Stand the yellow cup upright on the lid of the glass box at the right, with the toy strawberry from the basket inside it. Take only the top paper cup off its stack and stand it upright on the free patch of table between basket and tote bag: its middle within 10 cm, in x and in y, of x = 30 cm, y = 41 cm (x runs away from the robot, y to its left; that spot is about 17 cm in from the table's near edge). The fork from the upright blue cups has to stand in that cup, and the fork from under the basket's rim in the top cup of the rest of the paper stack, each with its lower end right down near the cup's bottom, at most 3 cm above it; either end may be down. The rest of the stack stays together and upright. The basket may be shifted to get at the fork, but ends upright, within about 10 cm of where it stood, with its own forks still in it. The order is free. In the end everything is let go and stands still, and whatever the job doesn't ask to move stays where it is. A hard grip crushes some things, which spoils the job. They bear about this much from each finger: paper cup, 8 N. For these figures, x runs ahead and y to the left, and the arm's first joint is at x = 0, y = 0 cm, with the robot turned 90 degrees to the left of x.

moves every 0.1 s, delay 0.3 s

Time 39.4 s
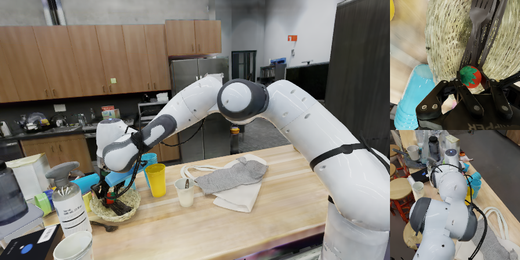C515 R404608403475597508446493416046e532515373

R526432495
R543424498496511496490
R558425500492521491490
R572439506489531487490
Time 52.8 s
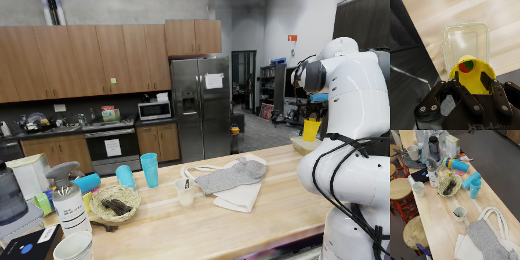C515 R669571497499600500401499514052e615501390

R499500497500500500518
R499500498500500500518
R499500498500500500518
R499500498500500500518
R499500498500500500518
R499500498500500500518
R499500498500500500518
R499500498500500500518
R499500498500500500518
R499500498500500500518
R500499499500500500518
R500500499500500500518
R500500500500500500518
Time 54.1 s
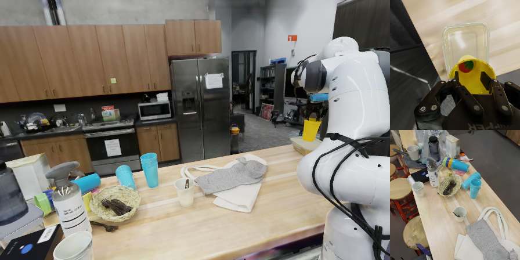C515 R668571497499600500401499514052e615500390

R501500500500500500518
R501500501500500499518
R501500501500500499518
R499502499500500499518
R497503497500500499518
R497504497500500499518
R496504497501500499518
R495504496501500499518
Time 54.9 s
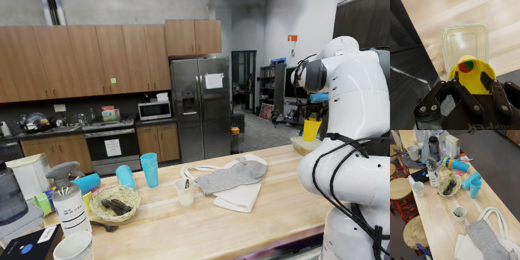C515 R668571496499600500401499514052e615500389

R496504497501500499518
R495504496501500499518
R495505497501500499518
R496505497501500499518
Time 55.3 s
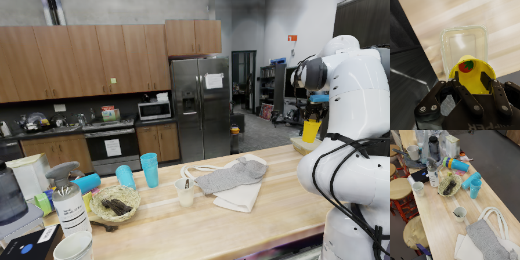C515 R667573495499600500401499514052e614498388

R497506499500500499518
R498509499500500499518
R498511500500500499518
R499514500500500499518
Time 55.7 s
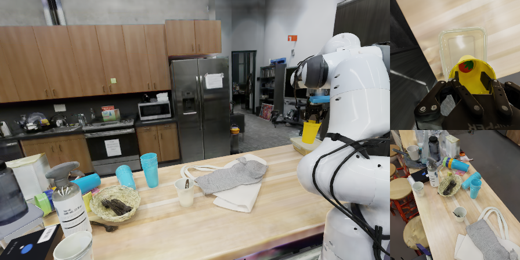C515 R666574493499600500401499514052e614497386

R500500500500500500518
R500500500500500500518
R500500500500500500518
R500500500500500500518
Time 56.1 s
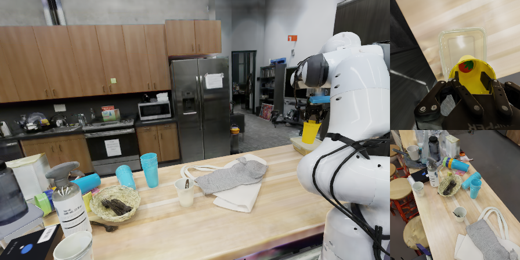C515 R666574493499600501401499514052e613496386

R500500500500500500481
R500500500500500500481
R500500500500500500481
hold
R500501500500500500485
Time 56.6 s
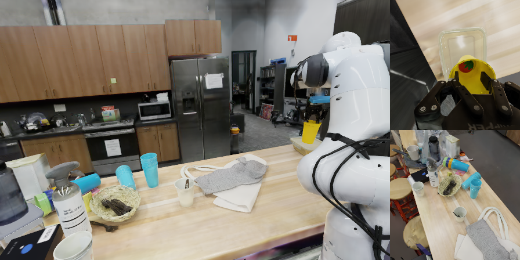C515 R666574493499600501401499514052e613496386

R500501500500500500494
hold
hold
hold
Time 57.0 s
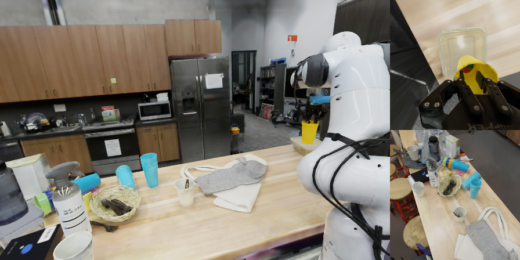C515 R666574493499600501401499514033e613496386

hold
hold
hold
hold
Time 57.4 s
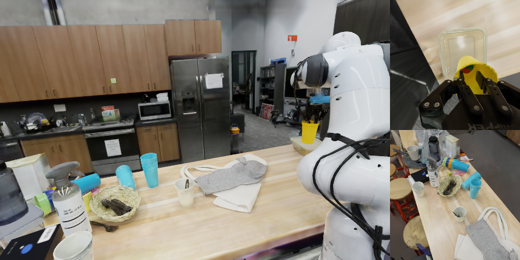C515 R666574493499600501401499514033e613496386

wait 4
R500488501
R500477501
R498451499500500500505
R496429498499500500505
R473437485500492499500
R450455474502484498500
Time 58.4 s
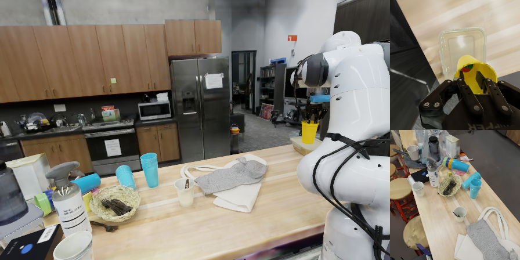C515 R666571493499600501401499514034e612495385

R431481461502478497500
R420499451501476497500
R418507444502475495500
R420510440502475494500
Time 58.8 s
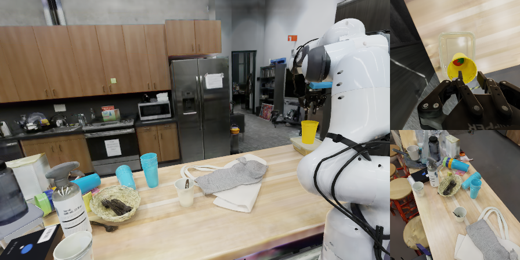C515 R658553490499600504400499505039e608490378

R422509439503474493500
R423508440504474493500
R425506441505474493500
R426505443505474493500
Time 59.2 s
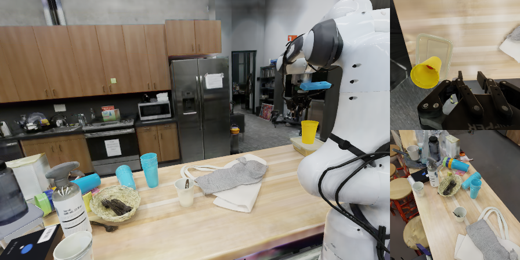C515 R629554476498600506403500476039e597480357

R427505445506474493500
R427504447506475493500
R426504449506475493500
R426503450506475494500
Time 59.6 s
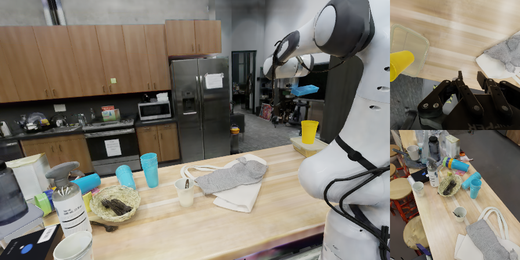C515 R607556462499600509411504454039e590476339

R426502452507475495500
R426501453507475495500
R426501454507475496500
R425501455506475496500
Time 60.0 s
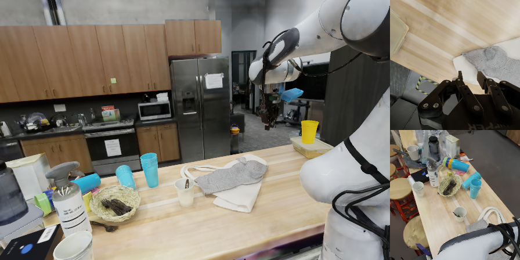C515 R583558447501599513427510432039e588478320

R425501457506475496500
R424501458506475496500
R424501459506475496500
R423501459506474496500
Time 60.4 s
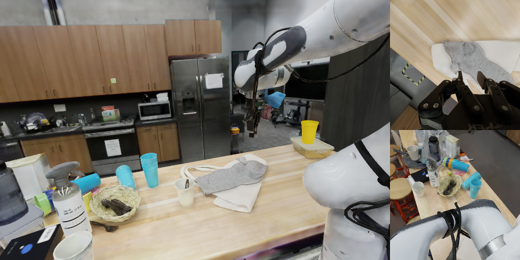C515 R555560430500598518450516415039e591483305

R422500460506474496500
R421500460506474497500
R420501461505475497500
R419501461505475497500
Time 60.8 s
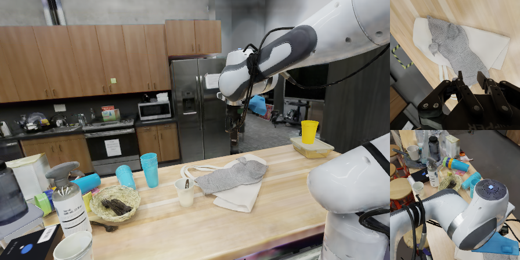C515 R535562418498598522472521406039e595485300

R416503462504474496500
R411504463503474496500
R408508465502473496500
R407513467502473496500
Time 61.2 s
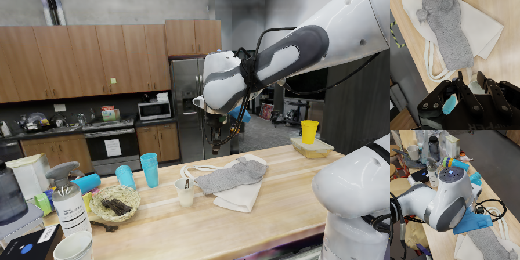C515 R513563403495596527498527404039e598485300

R407520470503476497500
R406526471504480499500
R406533472504484501500
R406538473505487502500
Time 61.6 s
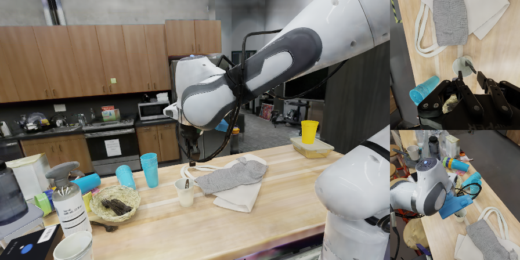C515 R490567390490595530524531408039e594482307

R407542475504489504500
R413541478502491504500
R427528484498494506500
R430523487495495507500
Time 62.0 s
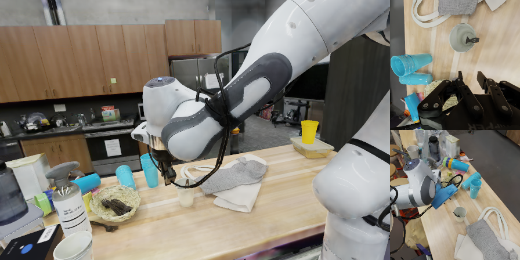C515 R468578381486592537541539418039e582479320

R433521490496496507500
R442518491497497506500
R450516491498499504500
R463508496498501503500
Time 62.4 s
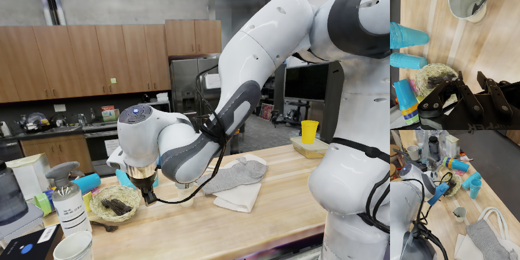C515 R450591374480590539549544425039e568481346

R472499501499502503500
R479492505500503503500
R482489508502503503500
R484488508502503503500
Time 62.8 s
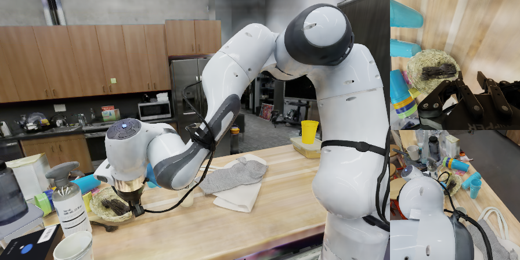C515 R442598370477591535552542425039e561485359

R485489507502503503500
R487491505501502502500
R491495503
R495499501
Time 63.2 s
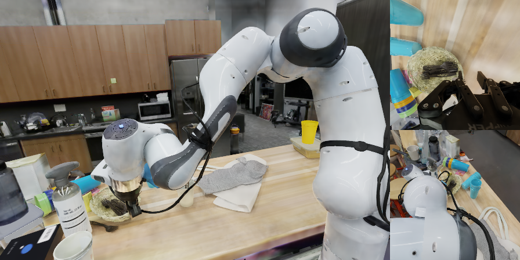C515 R440597371477590536550543425039e560486360

hold
hold
hold
R502499499
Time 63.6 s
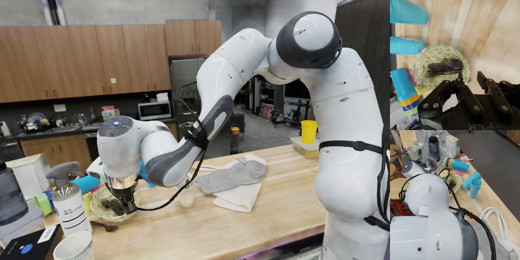C515 R437595372476590537549544425039e559487362

R502498500
R502498500
R502498500
R502499500
R502499500
R502499500
R502499500
R502499501
R502499501
R502499501
R502500501
R502501500
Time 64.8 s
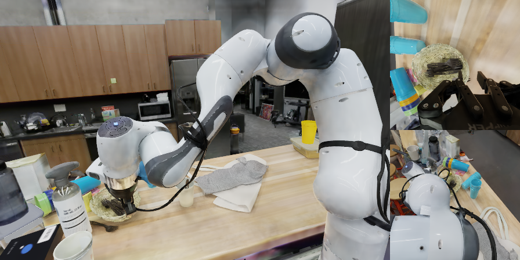C515 R437595372476590537549544425039e558488362

R502501500
R502501500
hold
hold
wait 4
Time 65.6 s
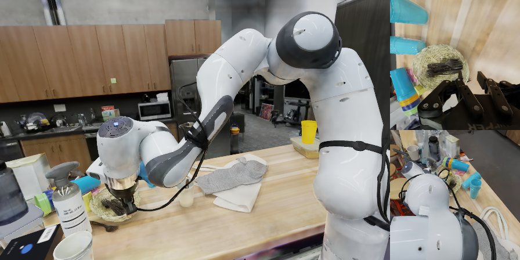C515 R437595372476590537549544425039e559487362

R499508501
R499516502
R498516502
R495519503
R491520502
R489521501
R488521500
R487519500498500503500
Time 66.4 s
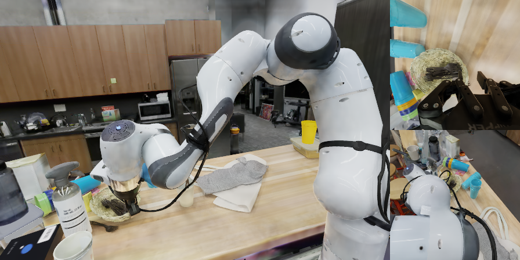C515 R439598374478590538549544425039e558488362

R487514499498500503500
R486513499498499503500
R486513499
R485514500
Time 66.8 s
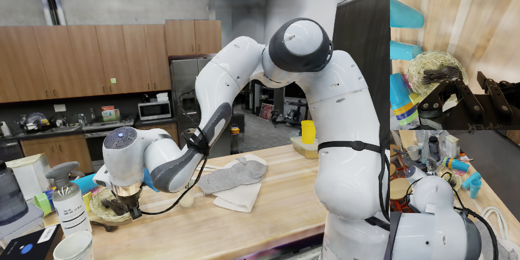C515 R439602375478590539549544425039e557489364

R485513500
R486511499
R485508498
R485506497
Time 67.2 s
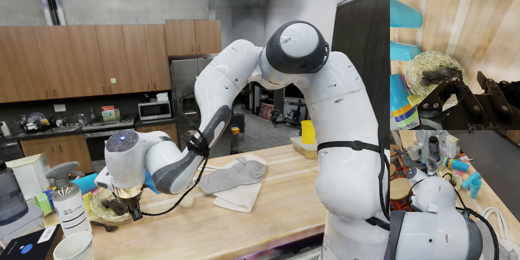C515 R439604376478590538549544425039e556490365

R486506497
R486506497
R488506498
R492505499
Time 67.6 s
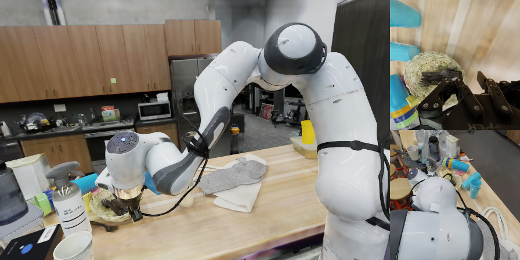C515 R438605376477590538549544425039e555491366

R495503499
hold
hold
R501498500
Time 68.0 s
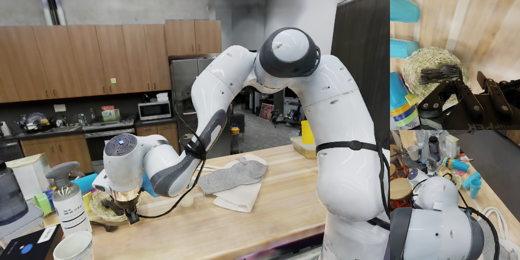C515 R435607376476590537549544425039e553493367

R502498500
R502498501
R502498501
R502498501
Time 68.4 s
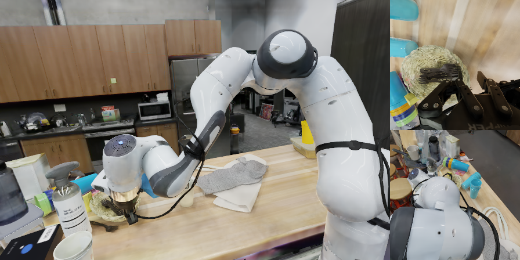C515 R435607375475590536549544424039e553493368

R502498501
R502498501
R502498501
R502498501
R502498501
R503499500
R503500500
R503501500
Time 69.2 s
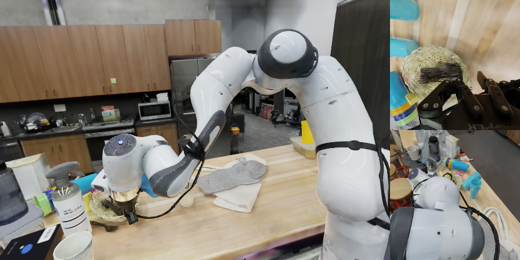C515 R435607376475590537548544425039e553493368

R503502499
R503502499
R502501500
hold
hold
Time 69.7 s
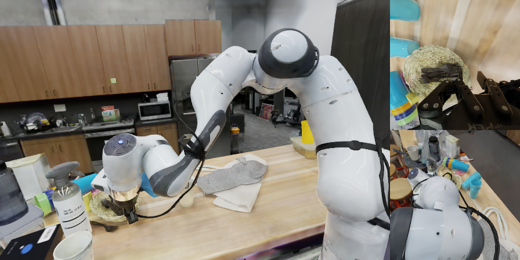C515 R435606376475590537549544425039e553493368

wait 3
R501500500500501499462
R501500500500501499462
R501500500500501499464
R501500500500501499474
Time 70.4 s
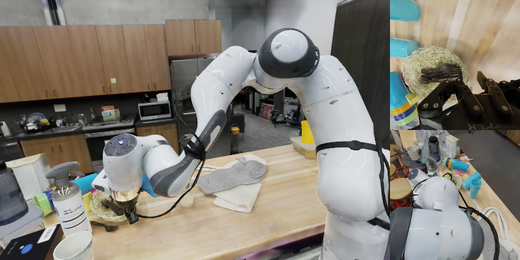C515 R435606376475590537549545425037e553493368

R501500500500501499484
R501501499500501499493
R500501499500500500495
hold
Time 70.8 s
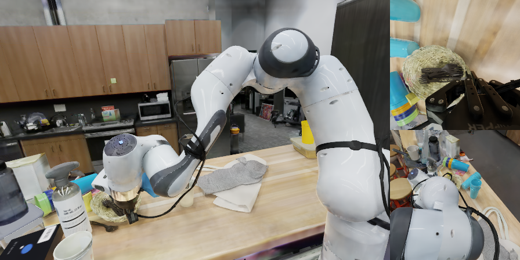C515 R435606376476590537548545425006e553493368

hold
hold
hold
hold
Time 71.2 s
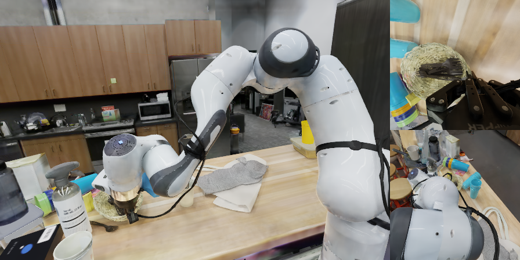C515 R435606376476590537548544425005e553492367

hold
R507499495
R515498490
R528497485
R540496481
R537496485
R543496489500498501496
R545495491500496501496
R539495494500495501496
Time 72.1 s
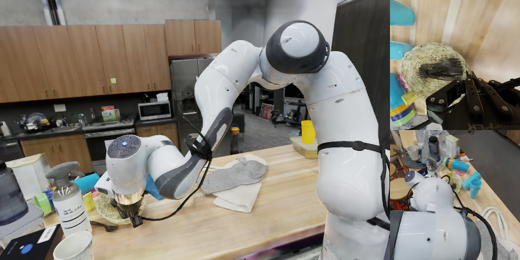C515 R441606371477590537549544424005e556489363

R542496496501493501496
R542496498502492501496
R539497499502492500496
R537497501503493500496
